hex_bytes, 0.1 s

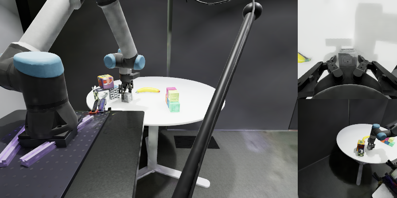R -146 401 1099, 0 100 0, -43 0 -90, 76. Camera 436, 0 36 93, 100 0 0

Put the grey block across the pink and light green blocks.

8008008008008008001A9
